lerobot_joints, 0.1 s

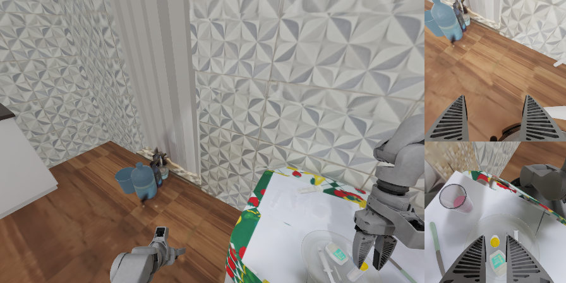R joints 79 -69 -162 -93 -33 68 36, 280 -428 122, -30 2 -95, 7 100 0, 43. L joints 67 0 0 -102 0 54 -1, 442 218 -152, 51 -2 -86, -1 -100 2, 119. Base. Camera 47 23 692, 84 1 -54, 0 -100 0
{"right_j1.pos": 79.3, "right_j2.pos": -68.5, "right_j3.pos": -162.1, "right_j4.pos": -93.0, "right_j5.pos": -33.1, "right_j6.pos": 68.1, "right_j7.pos": 35.8, "right_grip.pos": 36, "left_j1.pos": 67.0, "left_j2.pos": -0.1, "left_j3.pos": 0.4, "left_j4.pos": -101.9, "left_j5.pos": -0.4, "left_j6.pos": 54.5, "left_j7.pos": -0.6, "left_grip.pos": 99, "forward.pos": 0.0, "left.pos": 0.0, "turn_left.pos": 0.0}

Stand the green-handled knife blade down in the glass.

{"right_j1.pos": 82.2, "right_j2.pos": -69.6, "right_j3.pos": -163.2, "right_j4.pos": -93.6, "right_j5.pos": -31.2, "right_j6.pos": 69.4, "right_j7.pos": 38.6, "right_grip.pos": 24, "left_j1.pos": 67.0, "left_j2.pos": -0.1, "left_j3.pos": 0.4, "left_j4.pos": -101.9, "left_j5.pos": -0.4, "left_j6.pos": 54.5, "left_j7.pos": -0.6, "left_grip.pos": 99, "forward.pos": 0.0, "left.pos": 0.0, "turn_left.pos": 0.0}
